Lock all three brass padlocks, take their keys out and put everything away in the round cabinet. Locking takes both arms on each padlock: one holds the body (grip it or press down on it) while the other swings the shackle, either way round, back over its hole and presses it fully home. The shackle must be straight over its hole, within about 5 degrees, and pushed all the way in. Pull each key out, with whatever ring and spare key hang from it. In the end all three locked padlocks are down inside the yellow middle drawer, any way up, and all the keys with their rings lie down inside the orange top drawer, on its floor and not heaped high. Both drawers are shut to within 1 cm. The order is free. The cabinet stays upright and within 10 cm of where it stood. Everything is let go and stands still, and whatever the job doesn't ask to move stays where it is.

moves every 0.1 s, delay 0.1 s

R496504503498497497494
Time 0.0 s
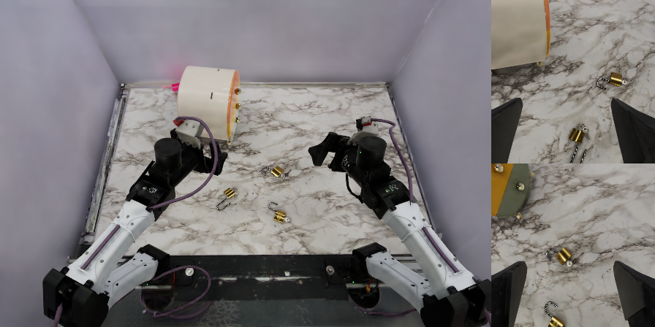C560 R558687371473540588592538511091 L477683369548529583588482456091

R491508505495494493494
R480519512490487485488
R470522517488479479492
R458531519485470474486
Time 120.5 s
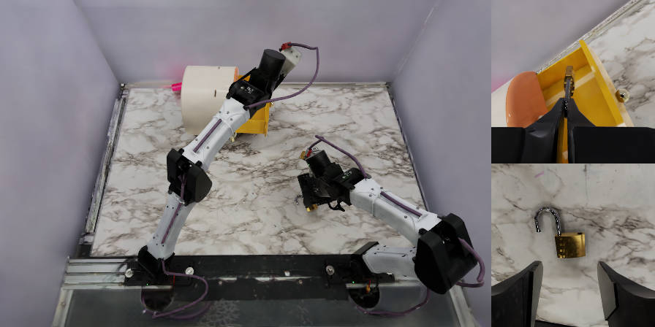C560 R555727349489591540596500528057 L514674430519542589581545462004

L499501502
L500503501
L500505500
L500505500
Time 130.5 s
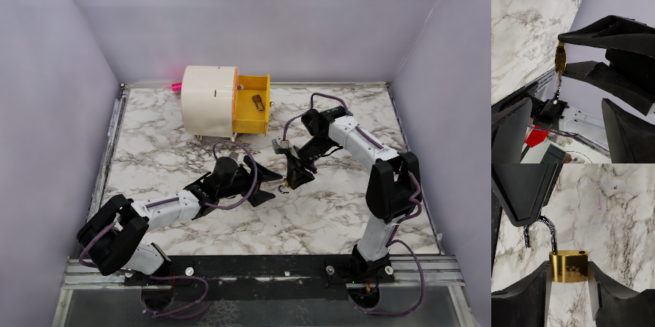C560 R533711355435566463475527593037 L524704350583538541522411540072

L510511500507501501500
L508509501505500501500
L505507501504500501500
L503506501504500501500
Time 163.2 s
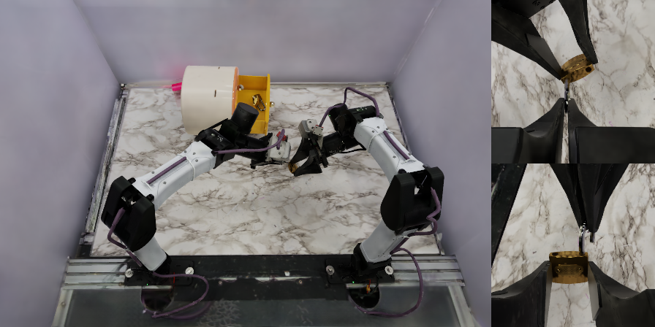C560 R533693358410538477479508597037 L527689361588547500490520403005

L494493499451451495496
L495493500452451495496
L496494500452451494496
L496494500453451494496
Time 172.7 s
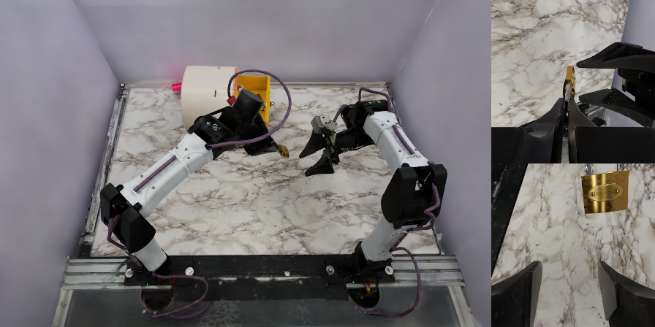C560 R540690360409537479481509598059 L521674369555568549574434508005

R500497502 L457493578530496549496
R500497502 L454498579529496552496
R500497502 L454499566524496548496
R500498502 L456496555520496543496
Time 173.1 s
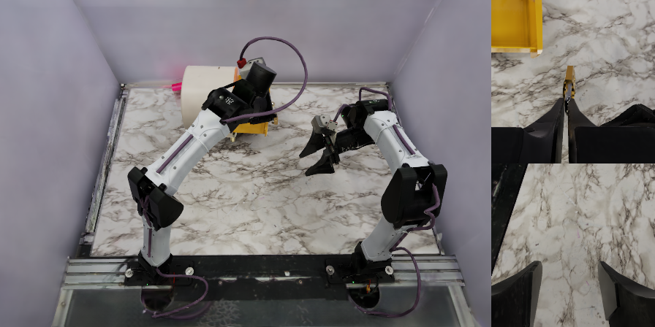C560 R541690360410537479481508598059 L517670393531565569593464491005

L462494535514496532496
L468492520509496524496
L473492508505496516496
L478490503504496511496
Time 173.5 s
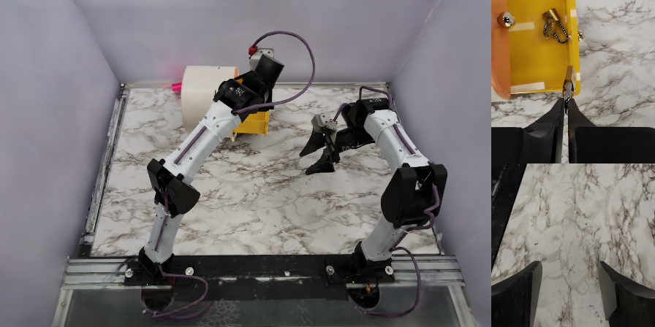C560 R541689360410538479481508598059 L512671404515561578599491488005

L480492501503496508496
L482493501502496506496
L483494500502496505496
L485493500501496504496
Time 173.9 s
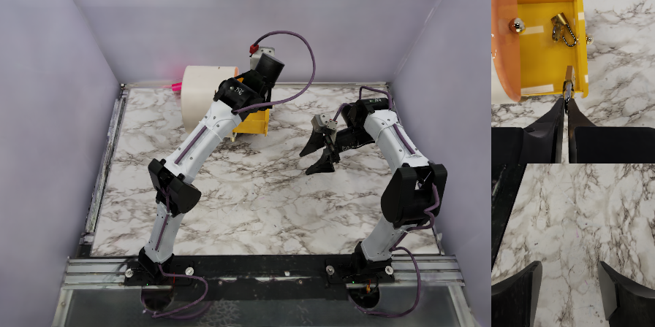C560 R541689360410538479481508598059 L510671405512561579599497488005

L488493500501497502496
L492493499
L497495500
L500496499
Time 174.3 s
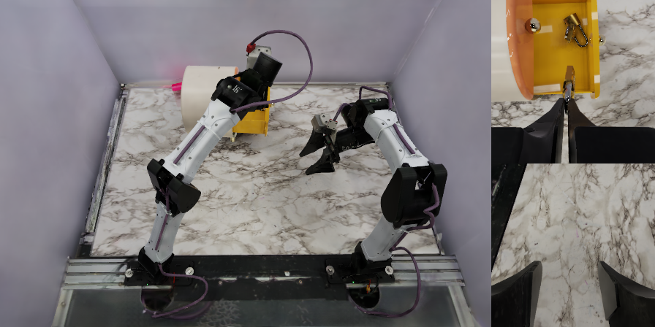C560 R541689360410538479481508598059 L506670405507561579600500491005

L501496498
L501496499
L502496499
L502496499
L501496499
L502496499
L502496499
L502496499
L501496499
L501496499
L501496499
L502498500
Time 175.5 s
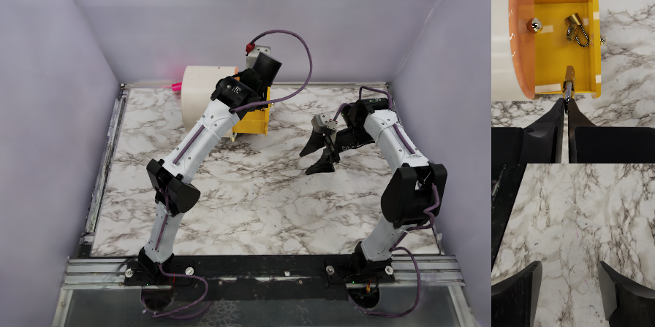C560 R541689360410538479481508598059 L506670405507561579600500491005

hold
L502501500
L502501500
L502502500
R500496504505500500500 L502505504
R500493508510501501500 L503508507
R498477515519501504500 L505517516
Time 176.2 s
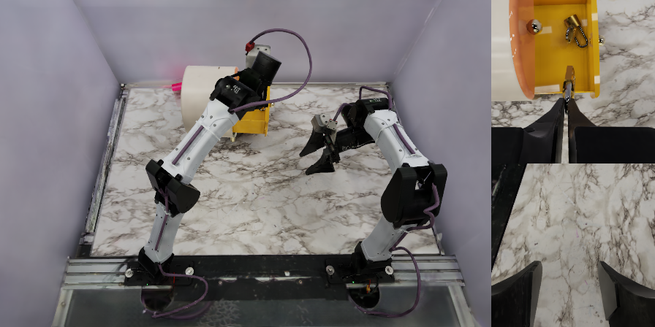C560 R541689360410538479481508598059 L506669405508560579600499491005

R496461520528502506500 L508526524
R492438516531502512500 L509538533500499501496
R488421510531502518500 L509551540499499503496
R486422501522500521500 L509564541497499504496
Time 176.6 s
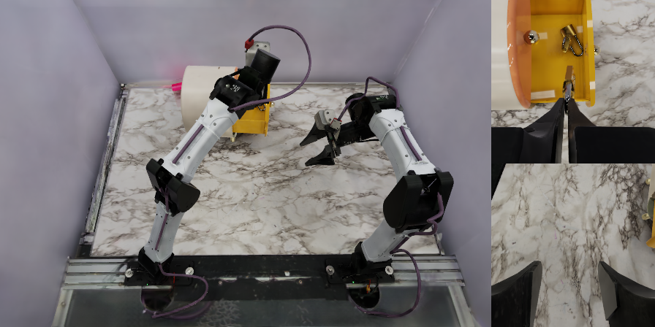C560 R540681365408538488482486597059 L507669409509557582600496491005

R485431495514499521500 L507569539496500505496
R488452494507498517500 L503567532496500504496
R492467493503498513500 L500561527497500503496
R495477494502499509500 L499554521498500502496
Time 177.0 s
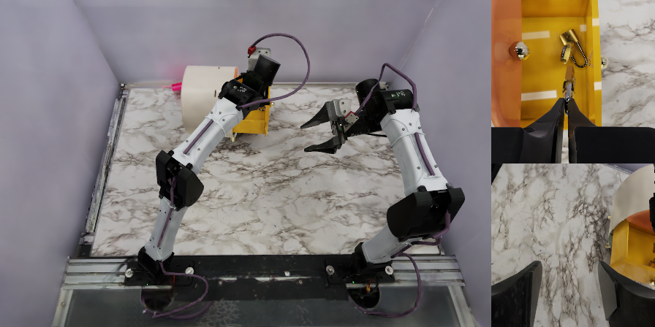C560 R537664365403525493485469594059 L508683418507559580600498493005

R497482495502499507500 L500546516
R497487495502499505500 L501536512
R498488495502499505500 L501528509
R498488496502499505500 L501519507
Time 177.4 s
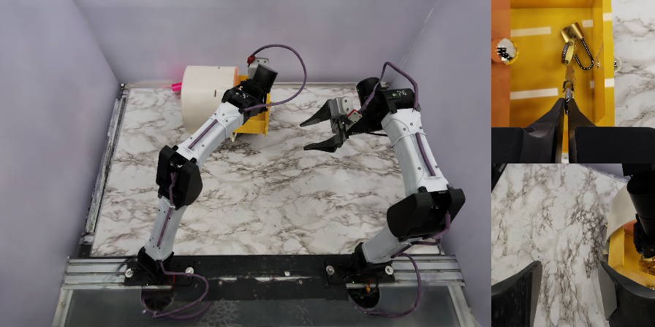C560 R536662365403522492485469594059 L508694421507560579600499493005

R498488496502499504500 L499515506
R498490496502500504500 L498513504
R498493497 L497514503
R499496498 L496515502499501503519
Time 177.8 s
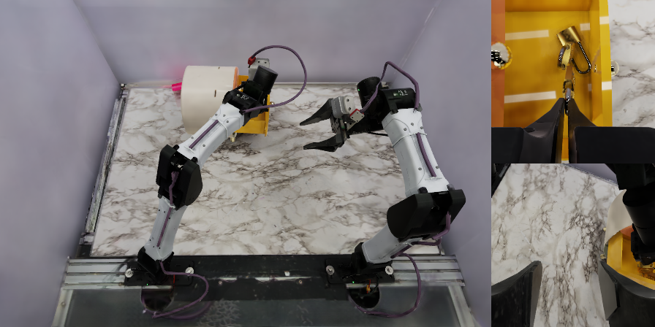C560 R536660364402519492486467593059 L509694422508559580600497493005

L496515502498501503519
R500505502 L496512501498500503517
R500506502 L497508500
R500505502 L498508499
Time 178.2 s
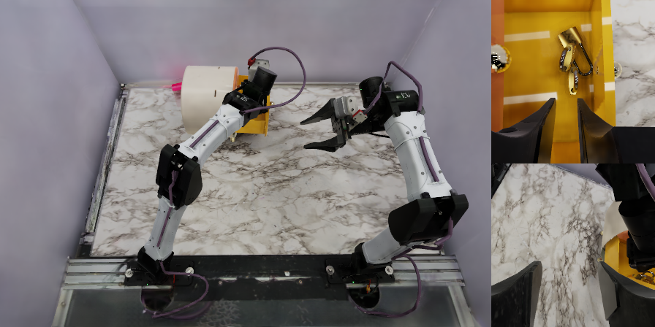C560 R536658364402518492487466593059 L508696423507559581600498492023

R500503501 L499508498
R501502501 L499508498
L499503498
L499498498
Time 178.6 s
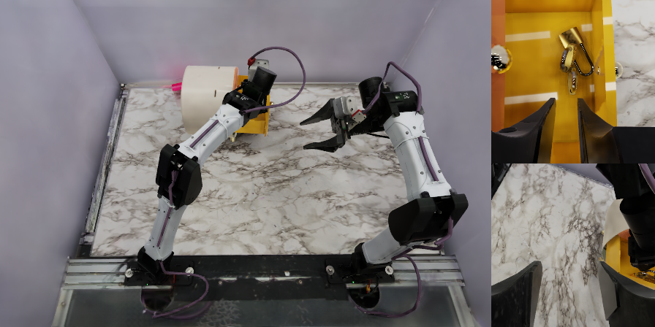C560 R536659364402518492487467593059 L508696423507559581600499492023

L499484495
L500471493
L500466485
L499470477497500502500
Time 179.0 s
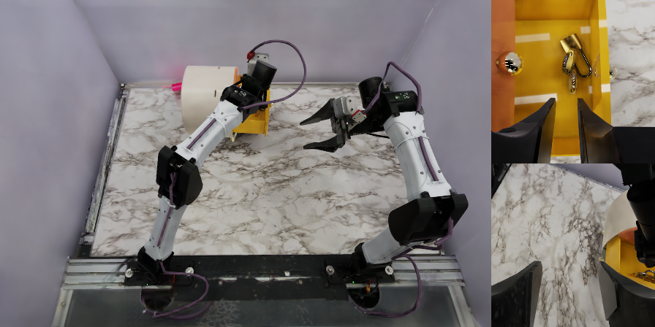C560 R536659364402518492487466593059 L508687423508557582600498492023

L503486472496503504500
L509494470496506504500
L528497479501516503500
L543497490506526503500
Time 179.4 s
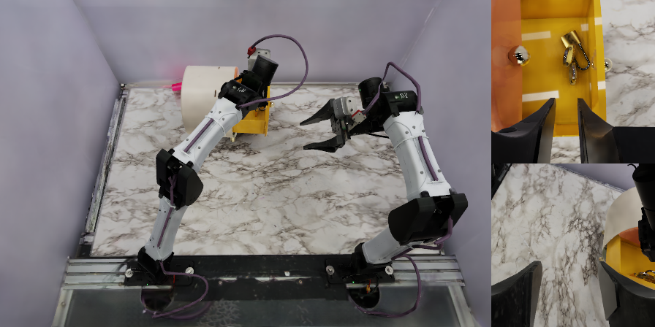C560 R536659364402518492487467593059 L508684418509559580599500489023

L561498508514537505495
L575499521521544507495
L581504529529546513494
L583517531533545519500
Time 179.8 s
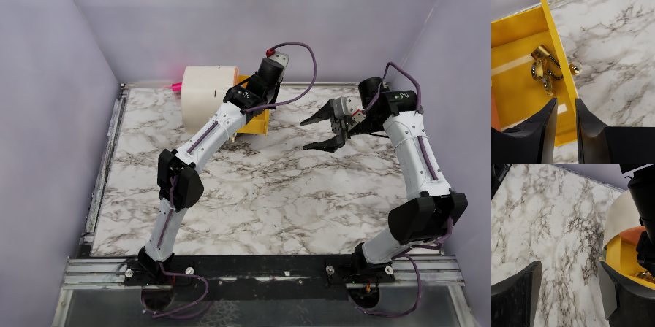C560 R536659364402518492487467593059 L521683420530552580592508461019

L575522528537538526495
L565517525541531530500
L548510519542520535495
L534510515542510539500
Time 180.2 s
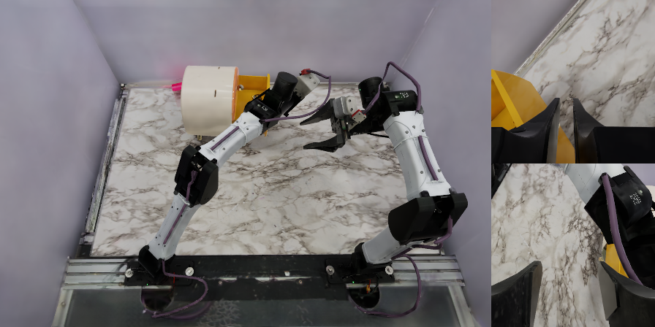C560 R536659364402518492487467593059 L539695428547540579566544439014

L512515507537497543500
L496523500532487546500
L478527489525478548500
L467525481521471548500
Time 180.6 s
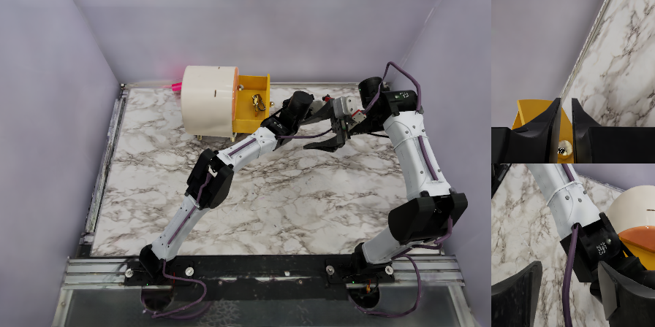C560 R536659364402518492487467593059 L543700430535529589537583458012

L465518476515471542500
L466511474512472536500
L474507479508479525500
L481506484505485516500
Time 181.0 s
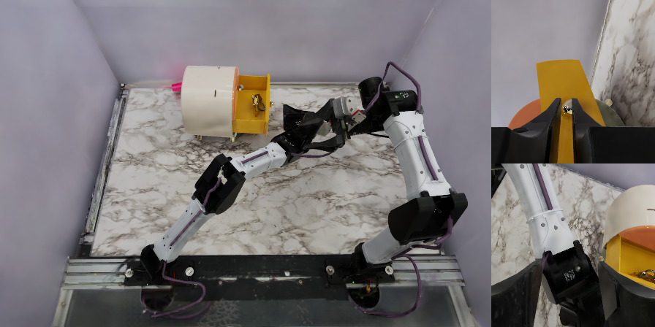C560 R536659364402518492487467593059 L535704424503523597506597477012

L489508490503490509500
L496509493502494505500
L500510494501497503500
L503512494
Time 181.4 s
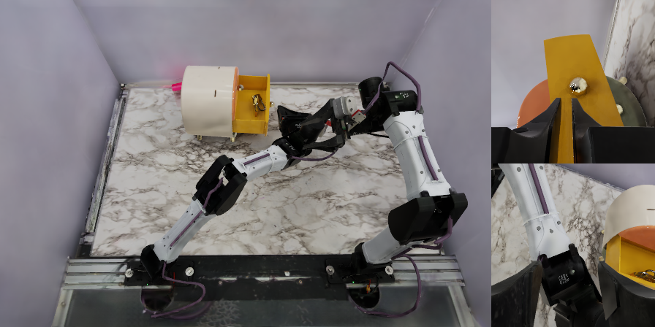C560 R536659364402518492487467593059 L531702422492519598499598481012

L504513494
L504514494
L504512496
L502507498
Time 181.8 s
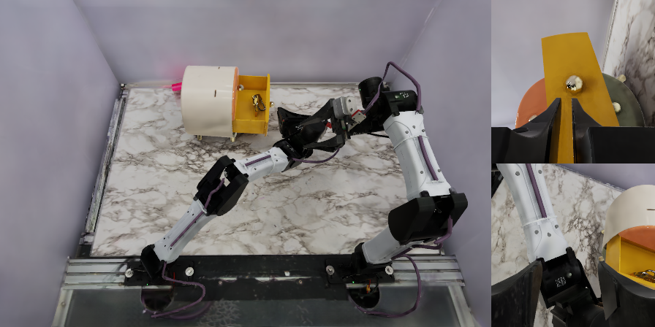C560 R536659364402518492487467593059 L531705421491518598497598481012

hold
L499496501
L499496501
L499496501
L499496501
L499496501
L499496501
L499497501
L499497501
L499497501
L499497501
L500497501
L500497500
L500497500
L500497500
L500497500
L500497500
L498496501
L495495501
L488493502500499499500
L483491503
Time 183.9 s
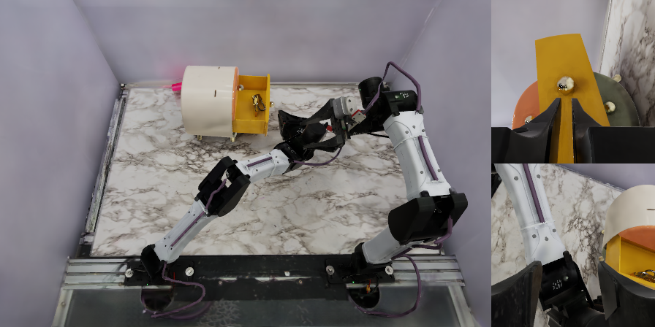C560 R536659364402518492487467593059 L532707420491519598496598481012

L475487504501498499500
L470480507502497497500
L466479507502497496500
L465481506502498497500
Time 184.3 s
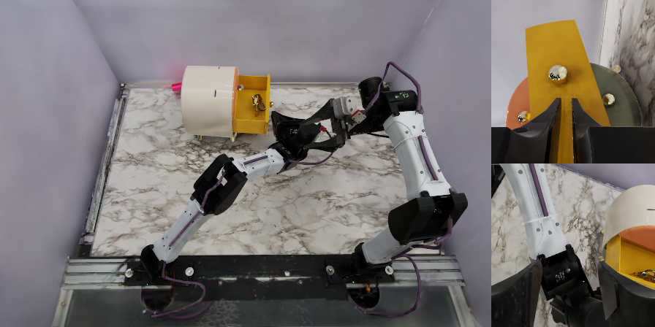C560 R536659364402518492487467593059 L525708421488520597495598479012

L464486504502498497500
L461487505502497498500
L460488506503497498500
L460488506503497498500
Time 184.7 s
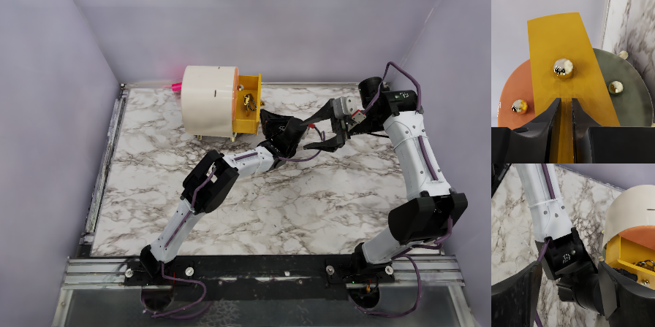C560 R536659364402518492487467593059 L514706421485521597496598478012

L462488506503497498500
L465489505502497498500
L470490504502498498500
L474491503
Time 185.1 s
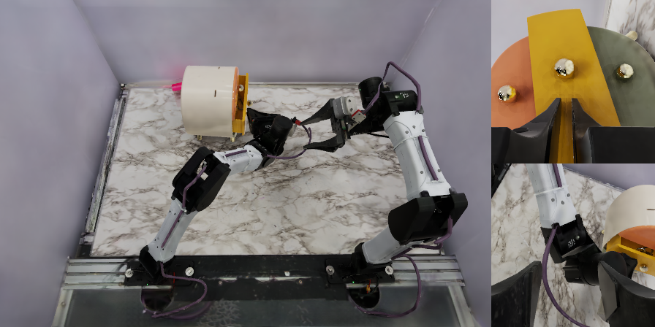C560 R536659364402518492487467593059 L503706422481520596497598479012

L478493503
L480494503502500499500
L482495503
L484496502
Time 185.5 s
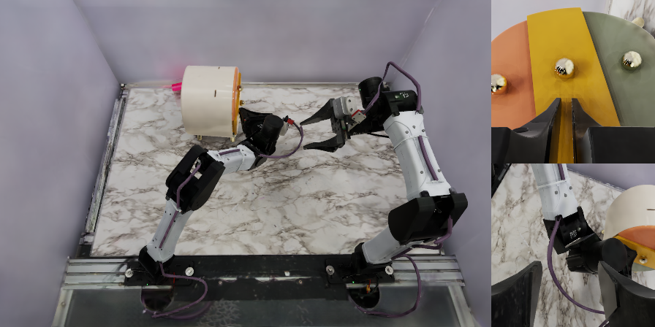C560 R536659364402518492487467593059 L497706423480520596498598479011

L486496502
L488495502
L488495502
L488495502
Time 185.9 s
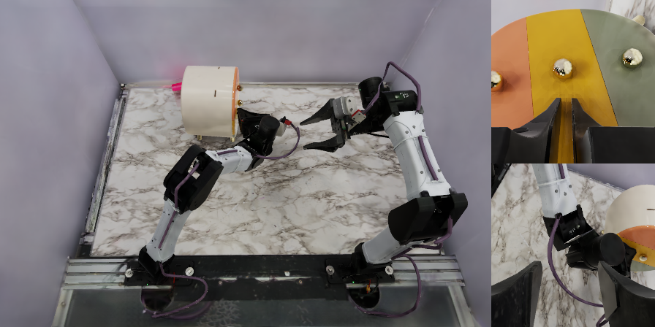C560 R536659364402518492487467593059 L496707423482519596498598480011

L488495502
L488495502
L493495502
L497495502
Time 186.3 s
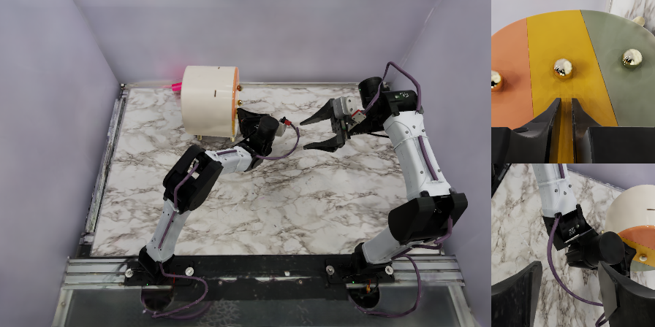C560 R536659364402518492487467593059 L496707423483519597498598480011

L509493499501497501523
L520491496501497501523
L531489491500497501533
L540494485499498501518
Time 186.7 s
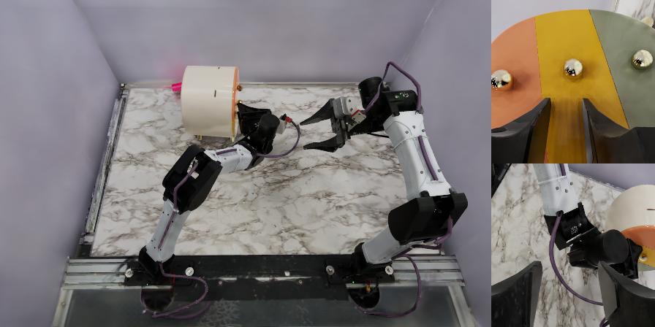C560 R536659364402518492487467593059 L496702423480517597499598482036

L541505482497500502512
L536515482496501503500
L523522488495500504500
L513522494496499503500
